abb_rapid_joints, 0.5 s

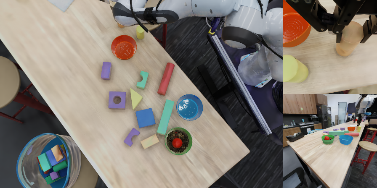R joints -29 30 -20 -91 13 121 -54, 476 -498 71, 0 0 -100, 1 -100 0, 36. Camera 668 71 1243, -9 -17 -98, -88 47 0
MoveAbsJ [-29.5,30.4,-20.4,-91.2,12.7,120.5,-54.4], vmax, fine, tool0;
g_MoveTo 36.5;

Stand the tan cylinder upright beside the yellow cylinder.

MoveAbsJ [-29.5,30.4,-20.4,-91.6,12.8,121.1,-54.4], vmax, fine, tool0;
g_MoveTo 6.8;
